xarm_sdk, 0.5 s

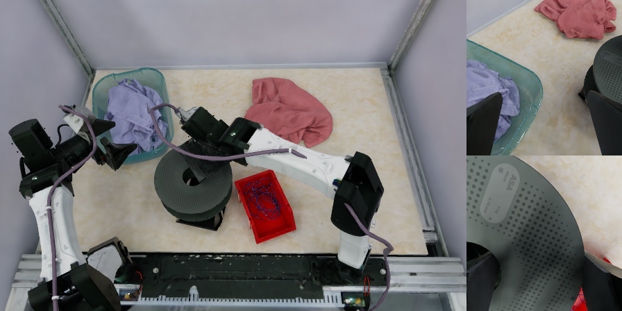R 247 62 177, 42 37 -83, 64 -77 -2, 78. L 279 278 272, 72 -68 -16, -69 -72 -3, 88. Camera -166 -35 942, 49 4 -87, 1 -100 -4
right.set_servo_cartesian([247.0, 62.4, 176.8, -178.9, -34.0, 39.3])
right.set_gripper_position(754)
left.set_servo_cartesian([279.2, 277.6, 272.5, -170.3, -80.4, -53.2])
left.set_gripper_position(850)

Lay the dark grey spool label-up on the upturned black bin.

right.set_servo_cartesian([244.3, 58.1, 159.6, -180.3, -31.4, 40.1])
right.set_gripper_position(366)
left.set_servo_cartesian([273.6, 282.2, 254.8, -181.7, -77.9, -41.4])
